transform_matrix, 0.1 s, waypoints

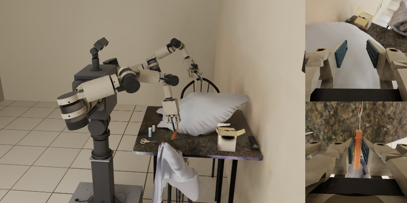R 486 -114 123, 21 -1 -98, 94 -28 21, 14. L 630 296 303, 42 -64 -65, -84 -55 0, 36. Camera 514 -1715 876, -10 93 -34, 99 10 0
right matrix: 0.273 0.938 0.212 0.486 0.961 -0.276 -0.014 -0.114 0.045 0.207 -0.977 0.123; gripper: 0.014
left matrix: 0.352 -0.838 0.417 0.630 -0.542 -0.546 -0.639 0.296 0.763 -0.001 -0.646 0.303; gripper: 0.036

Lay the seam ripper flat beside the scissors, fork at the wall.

right matrix: 0.659 0.723 0.206 0.485 0.741 -0.671 -0.013 -0.114 0.129 0.161 -0.979 0.124; gripper: 0.000
left matrix: 0.353 -0.836 0.420 0.631 -0.539 -0.548 -0.640 0.296 0.765 -0.001 -0.644 0.302; gripper: 0.037
